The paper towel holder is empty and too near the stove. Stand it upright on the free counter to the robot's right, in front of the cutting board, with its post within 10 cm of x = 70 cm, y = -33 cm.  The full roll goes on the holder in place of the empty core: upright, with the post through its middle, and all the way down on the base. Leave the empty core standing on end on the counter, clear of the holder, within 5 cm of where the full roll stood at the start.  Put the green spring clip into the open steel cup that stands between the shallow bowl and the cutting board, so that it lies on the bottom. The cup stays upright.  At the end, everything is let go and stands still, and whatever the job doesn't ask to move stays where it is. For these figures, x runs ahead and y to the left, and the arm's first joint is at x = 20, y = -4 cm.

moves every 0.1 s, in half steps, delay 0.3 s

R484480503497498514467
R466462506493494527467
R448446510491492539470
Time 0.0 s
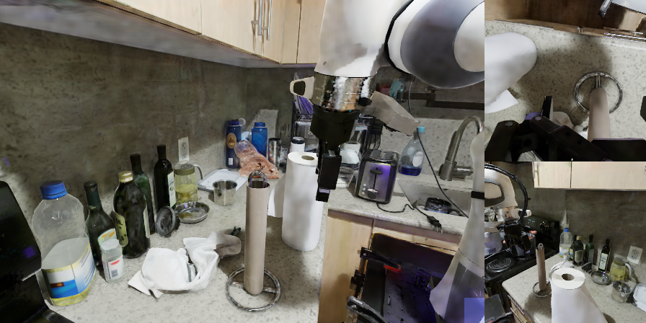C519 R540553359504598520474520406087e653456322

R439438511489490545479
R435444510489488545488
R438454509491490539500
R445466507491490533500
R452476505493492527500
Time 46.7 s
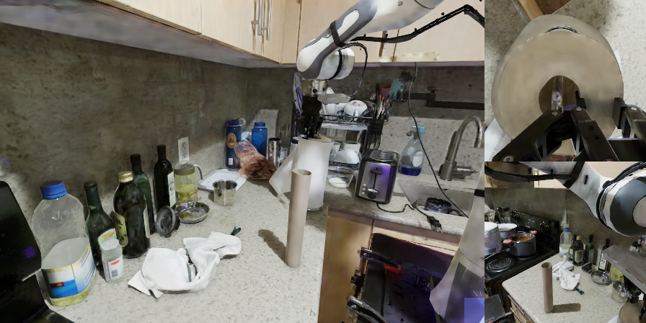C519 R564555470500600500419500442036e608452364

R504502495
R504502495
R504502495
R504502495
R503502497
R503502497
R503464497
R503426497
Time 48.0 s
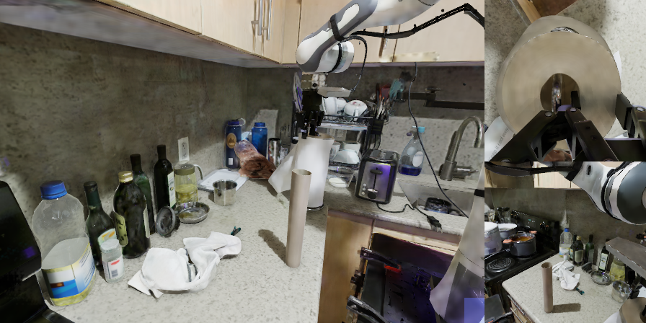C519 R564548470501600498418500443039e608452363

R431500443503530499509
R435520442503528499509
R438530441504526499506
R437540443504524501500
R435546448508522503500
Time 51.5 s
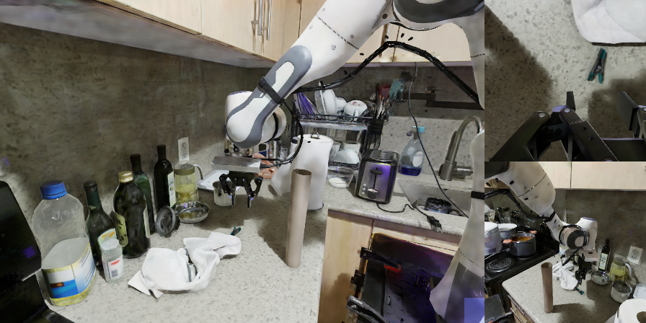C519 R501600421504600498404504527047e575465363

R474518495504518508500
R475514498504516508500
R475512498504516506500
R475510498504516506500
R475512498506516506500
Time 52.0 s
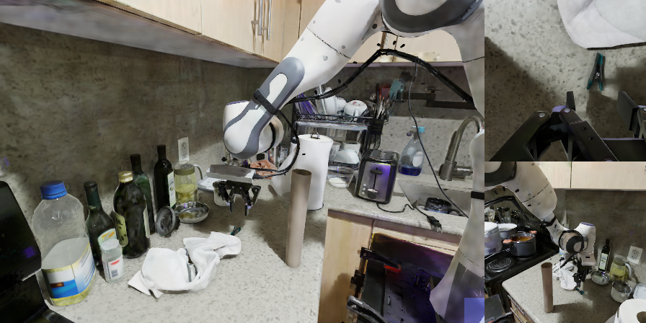C519 R500605421503600498407504536047e572468364

R477508501506514508500
R478502501506510508500
R480496502504508508500
R480492502504506508500
R480490502504506508500
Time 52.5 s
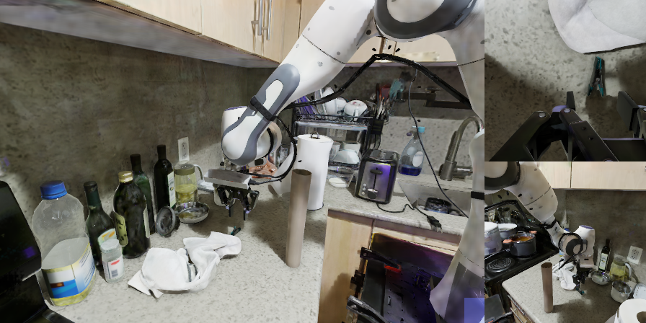C519 R499608420503600498409504542047e570469364

R482490502504504506500
R487492500504504506500
R492494499
R496496499
R503498499
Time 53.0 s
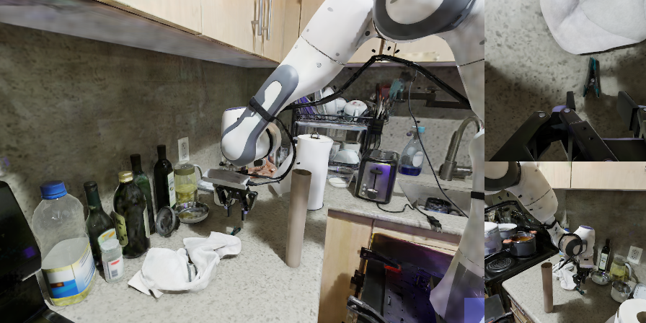C519 R497608421501600499410501544047e570470364

R507498498
R507498498
R508500496
R506500496
R504498495
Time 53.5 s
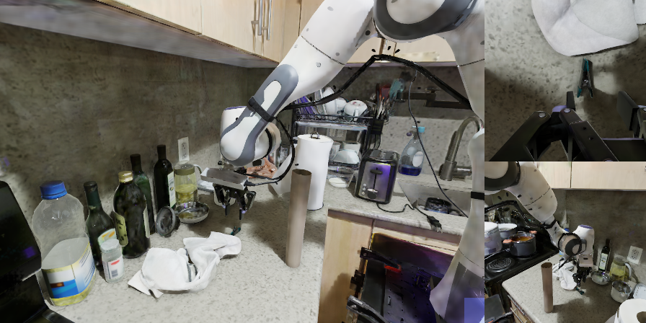C519 R496607421500600500410500544047e569470363

R503498497
R501496496
R501496498
R501496498
R501496498
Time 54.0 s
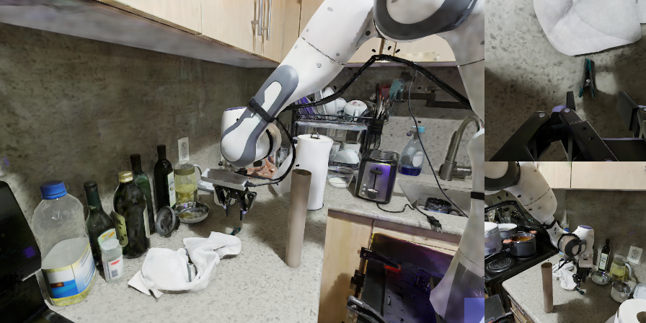C519 R496608421500600500410500544047e569470363

hold
hold
hold
hold
hold
R497528501
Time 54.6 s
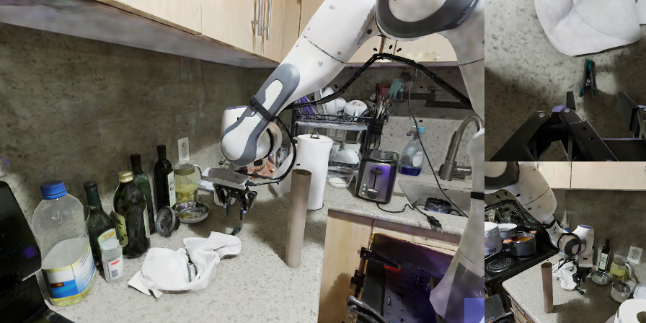C519 R497608420500600500410500544047e569470363

R496554501500496500500
R493574502
R490588503
R489584507498494499500
R488574511
R484552516
R481536519
R480524516499498502460
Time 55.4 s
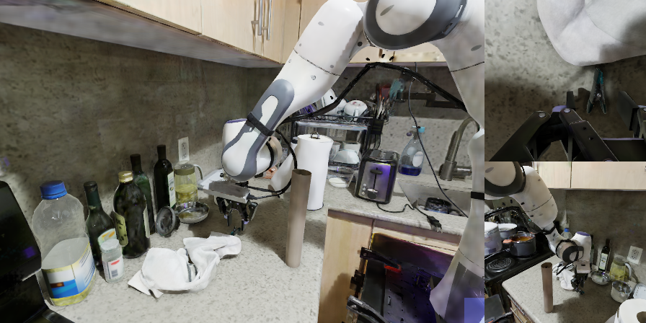C519 R498618419501600500410501543047e566474364

R480518514499498502460
R481516513499498502460
R481516513499498502465
R483516511499498502474
R485514512497498501483
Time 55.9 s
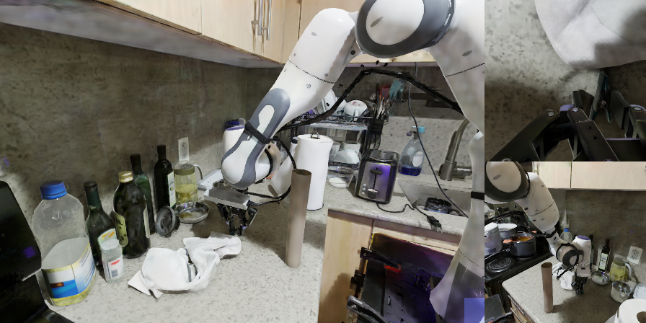C519 R498621419501600500410501543021e564476366

R489516509497498501486
R493516508498498499486
R497516503498498499487
R500516500
R503516497
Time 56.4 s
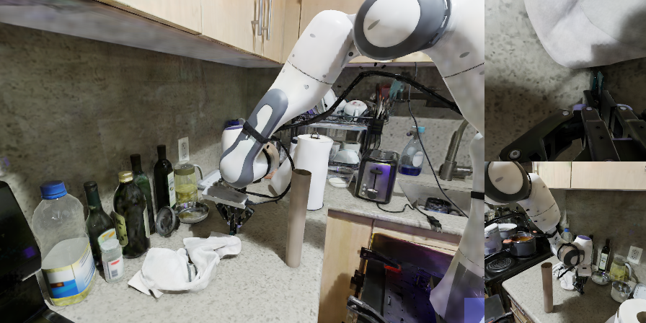C519 R495621421499600500409499542013e563477367

R503516497
R503516497
R507490504
R509464511499496497490
R508430526499488497490
R506398538499480497490
R504372552499470496490
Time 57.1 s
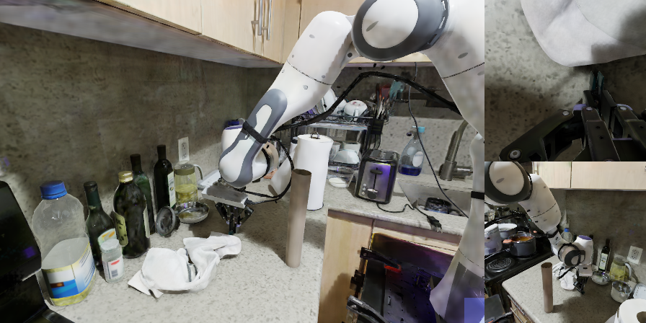C519 R495621422499600500409499541013e564476367

R502358562502464494490
R500372574502458494490
R499392584503454492490
R499430590503454492490
R498460594503456492490
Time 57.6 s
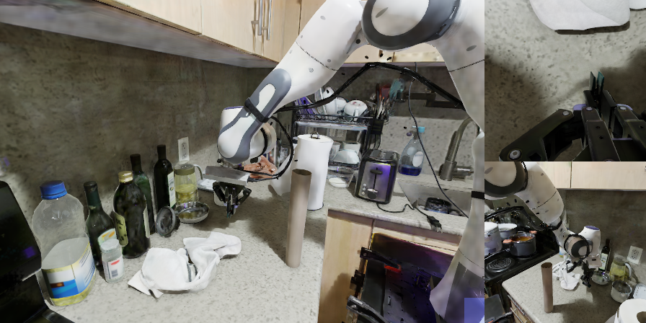C519 R492603432497600501403497525013e569473369

R496484579503464492490
R491500582501464492490
R486506584501462492490
R483506581503464492490
R482504589503464492490
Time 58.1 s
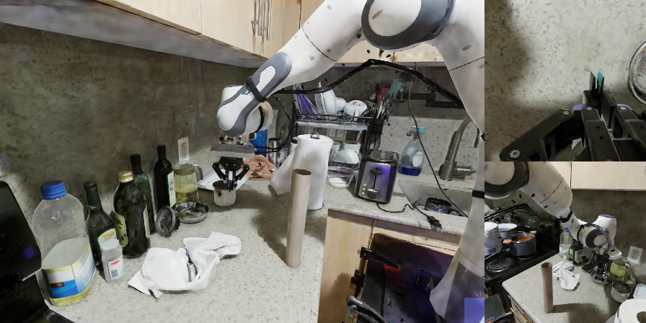C519 R491594448496600503400496500013e571474374

R482502589503464492490
R484500585503466492490
R487498563503474492490
R490498554503478492490
R492498544501480492490
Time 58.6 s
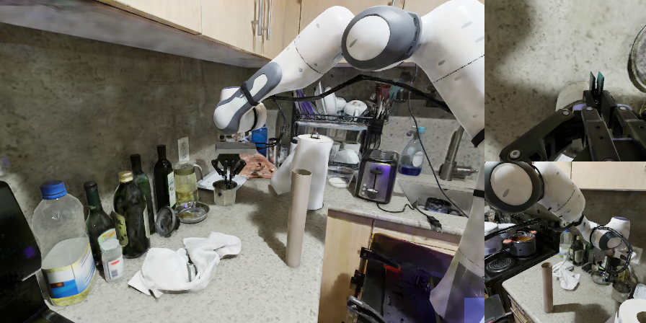C519 R488595463496600503403496478013e568482382

R493496540501482492490
R493496538501484492490
R497494535503486492490
R499494529503488492490
R500494525503488492490
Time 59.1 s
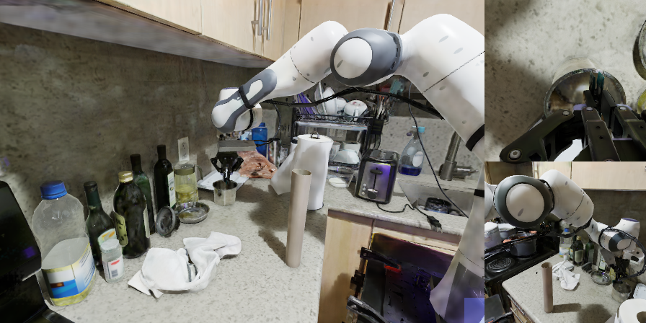C519 R486596471495600504406497467013e567489387

R499494523501490492490
R501494523500490494490
R502494520500492494490
R504494514500494494490
R504494508501496492490
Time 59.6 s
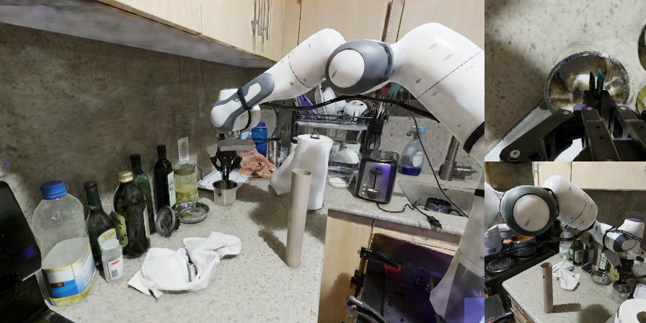C519 R485596476495600504408497461013e566493389

R503492503501496492490
R504492501501498492490
R506490500501498492490
R504492501502498494490
R502494501
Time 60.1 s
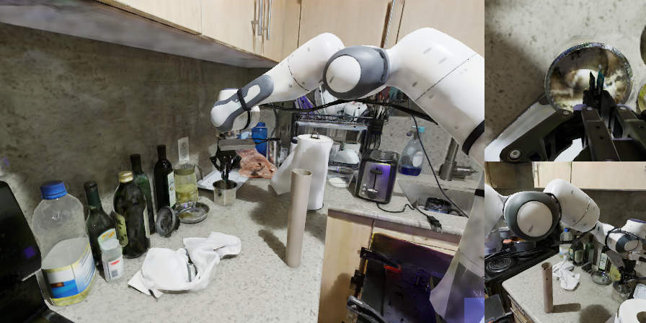C519 R484596477496600504409498459013e566495391

hold
hold
hold
hold
R498522499
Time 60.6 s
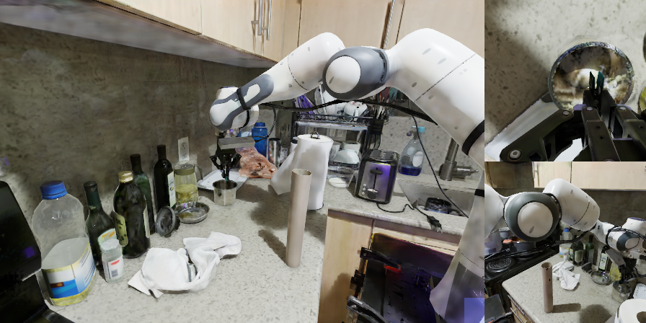C519 R485595478498600504409500457013e566495391

R496544501
R495562503
R492568504
R489564509
R488546511
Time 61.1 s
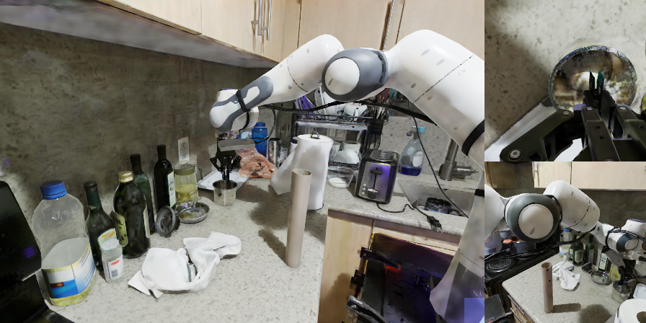C519 R486601477500600503409501458013e565498391

R488536511504500506490
R488526511504500506490
R490522509504500506490
R490518509504500506490
R491518508504502506490
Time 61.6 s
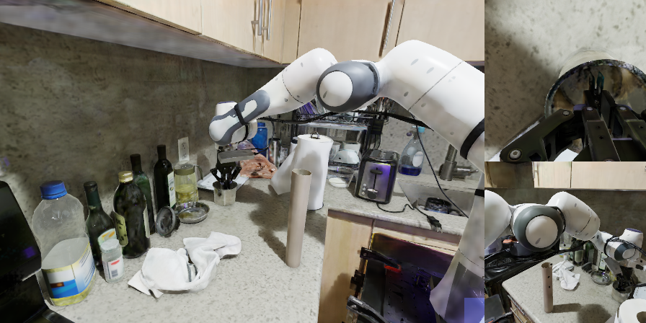C519 R486609476500600503409501458013e564502393

R491520508504502506490
R493520508503500505490
R494518506
R491512508504500506490
R490506509504500506490
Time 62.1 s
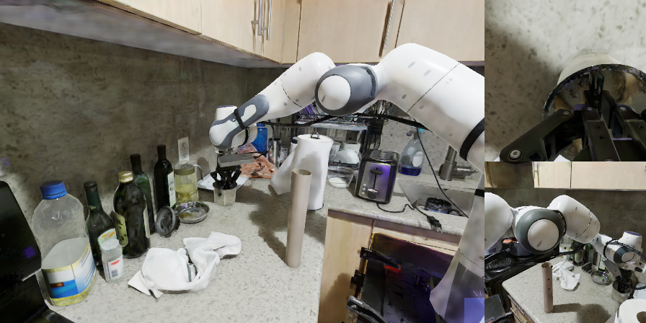C519 R486613476500600503409502458013e563504393

R490502509504500506490
R491500508504500506490
R491500508504500506490
R494502506
hold
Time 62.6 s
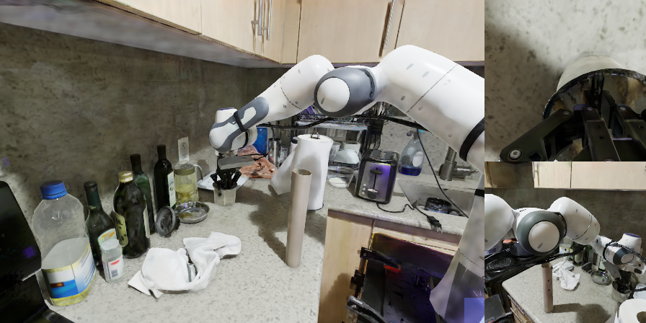C519 R485614477500600504409501458013e563505393

hold
R503502497
R503500497
R504500495
R504498495
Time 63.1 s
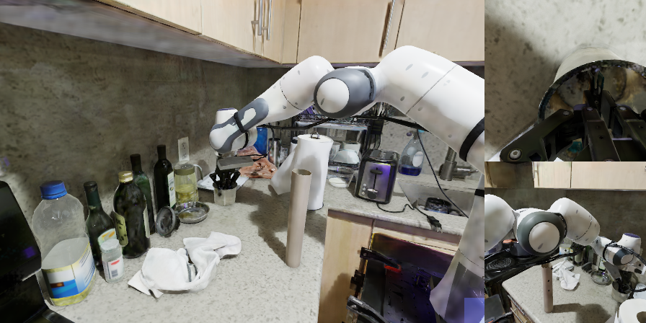C519 R484614478498600505409501458013e563505393

R503498497
R503496497
R501496496
R501494496
R503494497
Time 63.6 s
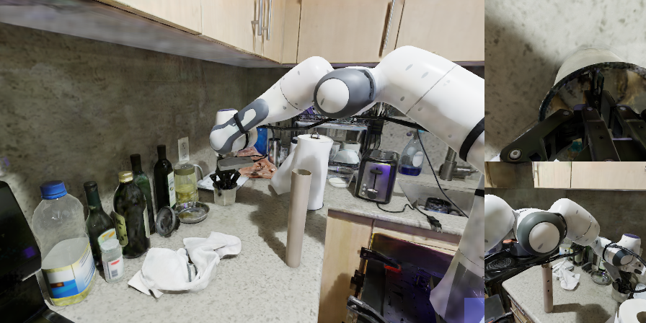C519 R485615477498600505409500459013e563505393

R503494499
R503496499
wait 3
R500500500498500499514
R500500500498500499511
R500500500500500500511
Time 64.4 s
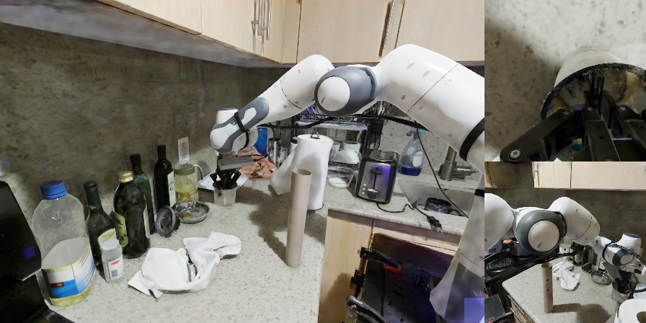C519 R485614477498600505409500459013e563504393

R500500500500498500509
hold
hold
hold
hold
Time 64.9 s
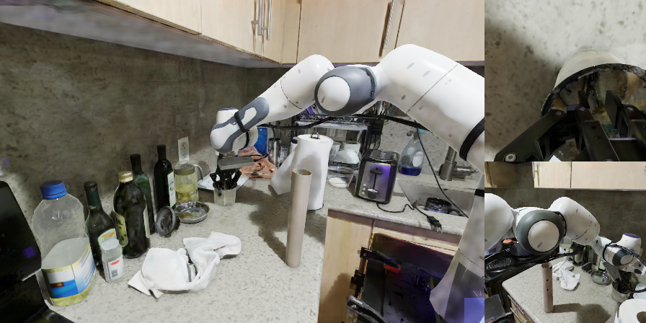C519 R485614477498600505409500458024e563504393

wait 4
R501470498
R503438497
R511412485
R522398472
R539410446
R551428424496500494500
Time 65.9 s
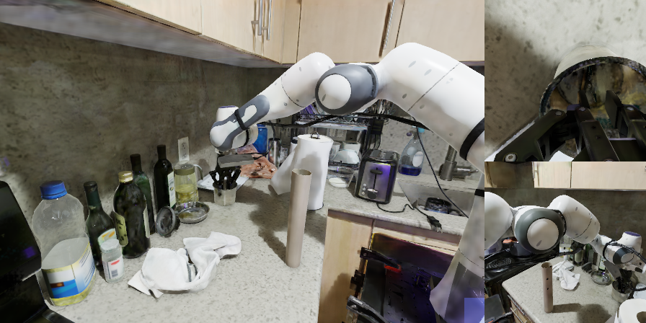C519 R484609478496600506409499458024e565500392

R560444410496500492500
R562454403498500493500
R562456405
R564456410
R555466432505504497500
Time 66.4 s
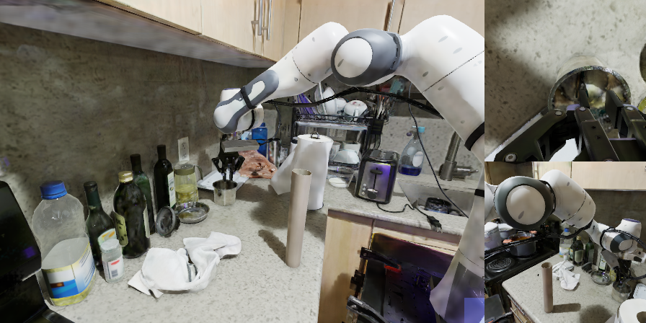C519 R489595468497600503410498457024e570485386

R555464436505506497500
R555460436505506497500
R559456431505506497500
R548462446507504498500
R548458445507506498500
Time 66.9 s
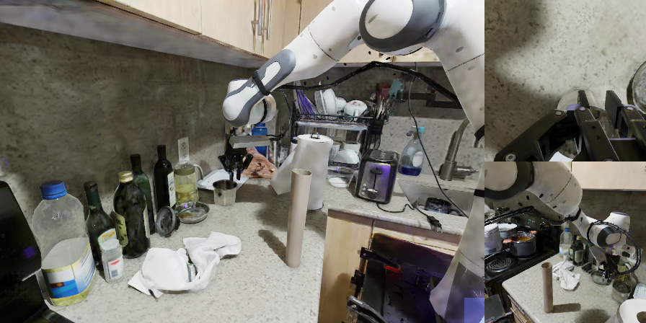C519 R497588454497600501410498457024e577471377

R549456443507506498500
R553452438508506496500
R544460452507506498500
R550446439507508498540
R560432423505508497540
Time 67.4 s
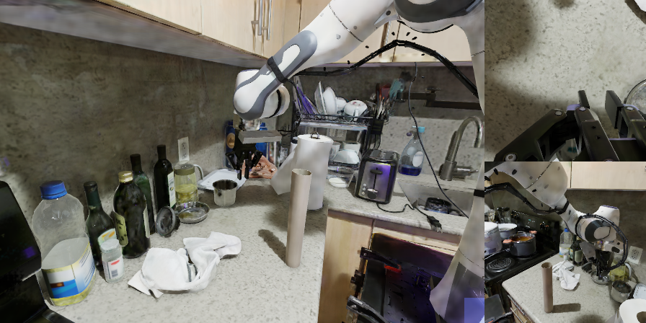C519 R504581442497600501410498457024e585461369

R569416407505510497540
R576404395503510497537
R582396388501512496528
R585394387501512496520
R585394387501512498511
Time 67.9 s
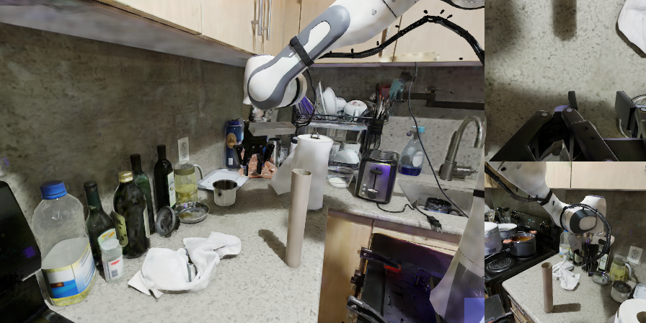C519 R512570427498600502409499458052e599453358

R585396387501512498500
R577414397501512496500
R571430408503512497500
R560446421503512497500
R545464448503512497500
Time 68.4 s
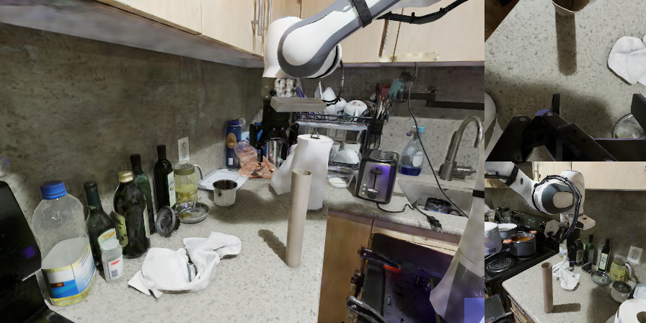C519 R526551404498600500407498462072e621448342

R538478456501512496500
R534486463501512496500
R529492465499510496500
R524492468499510497500
R518490470499510497500
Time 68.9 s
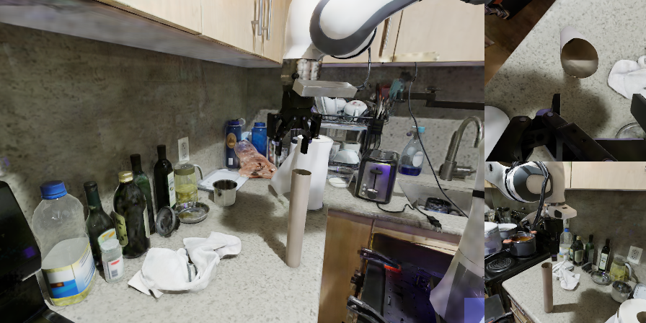C519 R533546394499600500406499465072e634449334

R515488475499510497500
R512488477498510499500
R510486478498508499500
R508488477498508499500
R508488477498508499500
